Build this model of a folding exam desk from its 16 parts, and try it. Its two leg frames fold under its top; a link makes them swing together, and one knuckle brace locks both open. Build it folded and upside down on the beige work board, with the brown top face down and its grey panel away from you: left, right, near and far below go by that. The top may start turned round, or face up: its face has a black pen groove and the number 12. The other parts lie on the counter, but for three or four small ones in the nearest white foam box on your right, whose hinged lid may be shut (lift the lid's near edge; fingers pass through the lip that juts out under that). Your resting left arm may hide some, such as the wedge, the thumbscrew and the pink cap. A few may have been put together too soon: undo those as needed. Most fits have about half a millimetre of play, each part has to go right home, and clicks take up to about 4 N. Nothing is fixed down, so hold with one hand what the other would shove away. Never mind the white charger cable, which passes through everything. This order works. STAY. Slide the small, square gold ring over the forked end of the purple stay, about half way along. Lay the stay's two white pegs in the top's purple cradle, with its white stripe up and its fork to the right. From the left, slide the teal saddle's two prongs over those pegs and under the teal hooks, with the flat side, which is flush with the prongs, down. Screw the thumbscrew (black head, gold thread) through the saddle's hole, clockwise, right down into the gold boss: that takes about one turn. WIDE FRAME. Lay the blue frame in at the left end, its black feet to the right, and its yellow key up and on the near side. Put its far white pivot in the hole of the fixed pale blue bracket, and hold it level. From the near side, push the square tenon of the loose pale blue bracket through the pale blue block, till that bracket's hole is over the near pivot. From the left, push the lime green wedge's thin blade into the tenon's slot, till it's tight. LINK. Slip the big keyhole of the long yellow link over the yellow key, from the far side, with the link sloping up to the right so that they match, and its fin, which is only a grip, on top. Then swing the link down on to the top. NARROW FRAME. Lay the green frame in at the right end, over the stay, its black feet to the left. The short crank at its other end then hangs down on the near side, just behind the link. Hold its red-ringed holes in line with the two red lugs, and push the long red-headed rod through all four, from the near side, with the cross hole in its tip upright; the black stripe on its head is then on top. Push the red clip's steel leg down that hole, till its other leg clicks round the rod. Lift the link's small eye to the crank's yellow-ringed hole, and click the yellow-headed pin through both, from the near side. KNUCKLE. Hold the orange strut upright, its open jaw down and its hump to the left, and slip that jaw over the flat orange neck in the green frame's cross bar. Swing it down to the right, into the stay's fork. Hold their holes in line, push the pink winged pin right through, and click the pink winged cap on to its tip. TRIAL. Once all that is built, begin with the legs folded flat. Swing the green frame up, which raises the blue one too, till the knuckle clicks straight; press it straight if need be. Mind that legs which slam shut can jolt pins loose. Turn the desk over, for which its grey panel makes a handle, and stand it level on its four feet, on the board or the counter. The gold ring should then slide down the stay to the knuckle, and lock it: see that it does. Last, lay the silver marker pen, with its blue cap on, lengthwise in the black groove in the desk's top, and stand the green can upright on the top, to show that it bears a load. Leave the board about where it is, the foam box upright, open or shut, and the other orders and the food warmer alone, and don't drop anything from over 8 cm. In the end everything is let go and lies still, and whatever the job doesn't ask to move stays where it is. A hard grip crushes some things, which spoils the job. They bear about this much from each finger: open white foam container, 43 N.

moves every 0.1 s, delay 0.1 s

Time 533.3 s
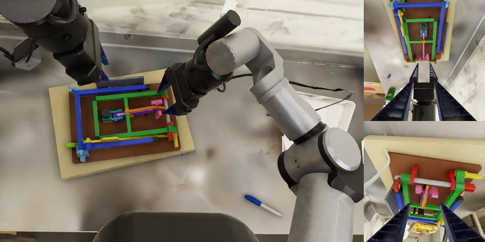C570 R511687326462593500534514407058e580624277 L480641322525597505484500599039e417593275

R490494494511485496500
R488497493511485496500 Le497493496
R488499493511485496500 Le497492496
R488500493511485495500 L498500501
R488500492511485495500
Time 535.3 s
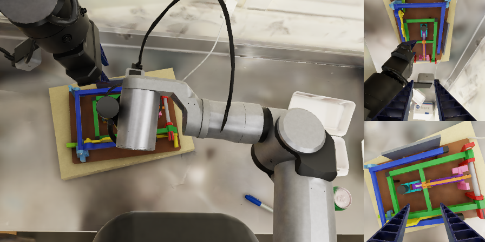C570 R490689315489592538599510502058e561617282 L480641321525597504484500599039e416590273

R499504499503495497500
R499505498502495497500
R499506500503493495500
R499507499504492494500 Le498495497
R500506501504493495500 Le498495497
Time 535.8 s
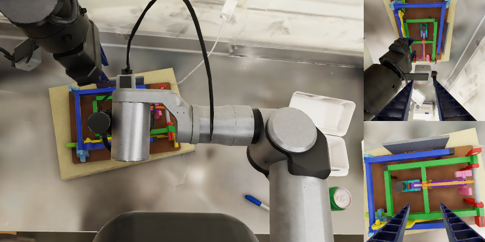C570 R489692315492590542599502514058e558618282 L480641321525597504484500599039e416589273

R501504500502496497500
hold
hold
hold
R499499500500500500465
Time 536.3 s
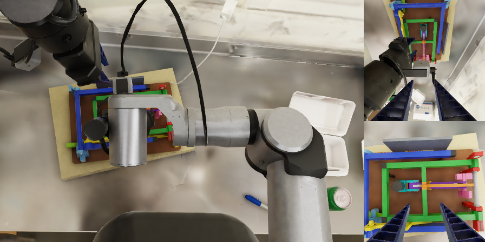C570 R490692315493590543599500516058e557618282 L480641321525597504484500599039e416589273

R499500500500500500465
R500500500500500500478
hold
hold
hold
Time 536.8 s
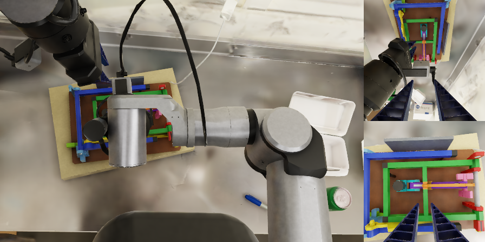C570 R489692315493590543599500516024e557618282 L480641321525597504484500599039e416588273

hold
R500506503
R500512505
R500514504
R500509502501500500500
R499507502
R498508501
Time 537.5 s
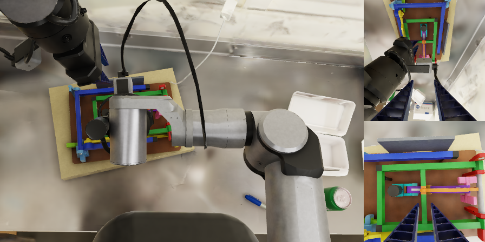C570 R489697317493590544599500516024e557620281 L480641321525597504484500599039e416588273

R499508502
R499508502
R499505501
R499504501
R499504501
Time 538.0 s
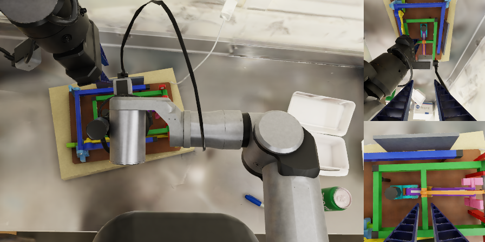C570 R489700318493590544599500516024e556621281 L480641321525597504484500599039e416588273

R499504500
R499502500
hold
hold
hold
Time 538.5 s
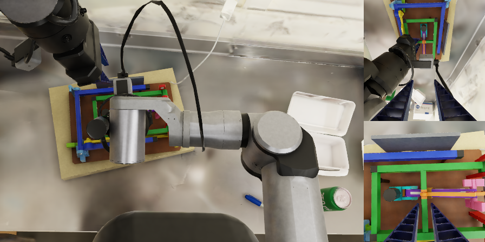C570 R489700318493590544599500516024e556622281 L480641321525597504484500599039e416588273

R499501499499499500476
R500501499499499500476
R500500499500500500489
R500500499500500500490
R500500499500500500490
